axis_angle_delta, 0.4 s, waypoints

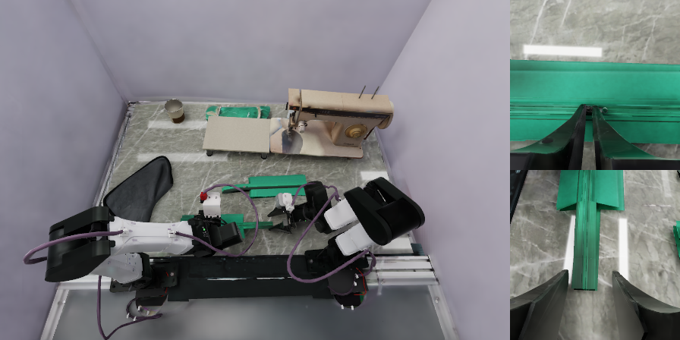R 146 -108 26, 2 95 -30, 100 -2 2, 48. L 145 101 40, 74 4 -67, -3 -100 -9, 10. Camera -134 -8 861, 51 -7 -86, -9 -100 2

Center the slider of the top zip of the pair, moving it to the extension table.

right position: -0.3 -0.2 -0.3; rotation: -0.27 0.96 0.12 1.7; gripper: 4.8
left position: 0.0 0.3 1.9; rotation: -0.43 -0.90 0.07 0.4; gripper: 0.0
